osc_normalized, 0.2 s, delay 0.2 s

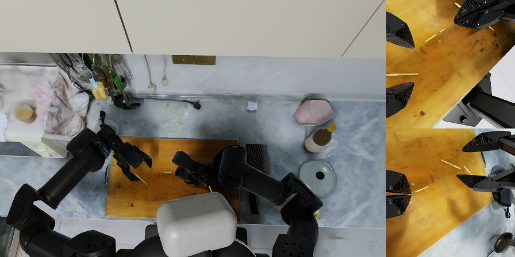R 351 77 105, 26 52 -81, 90 -45 1, 0. L 336 215 110, -29 -37 -88, -78 63 0, 60. Camera 62 -10 1304, 37 2 -93, 3 -100 -1

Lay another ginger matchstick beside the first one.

[0.015, -0.134, -0.077, 0.011, 0.008, -0.223, 0.53, 0.000, 0.000, 0.000, 0.000, 0.000, 0.000, -0.31]
